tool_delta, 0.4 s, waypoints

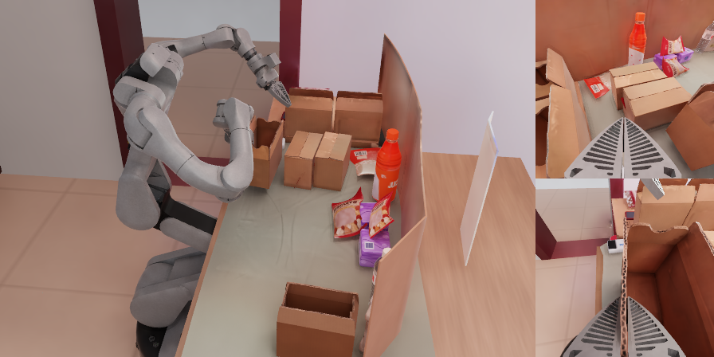R -76 1082 1793, 18 76 62, 97 -2 -26, 7. L 84 1021 2042, 61 68 -42, -56 -1 -83, 0. Camera 1256, 0 56 83, 100 0 0

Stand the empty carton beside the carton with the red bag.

R552514567494492499493
